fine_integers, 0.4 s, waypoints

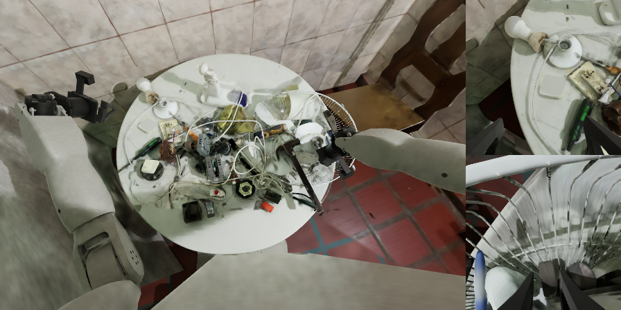R 463 -314 42, 1 -1 -100, -41 91 -1, 22. L 590 484 248, 56 -24 -79, -40 -92 0, 72. Base. Head 0 69. Camera 160 58 914, 35 -1 -94, -1 -100 0
46289,-31434,4170,-6596,30642,-126,2249,59002,48417,24789,27962,-5796,9545,7182,0,0,0,-1,12057

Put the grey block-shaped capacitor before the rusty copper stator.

46171,-31399,3973,-6686,30622,-125,1879,59003,48423,24797,27960,-5794,9542,7244,0,0,-3,0,12063
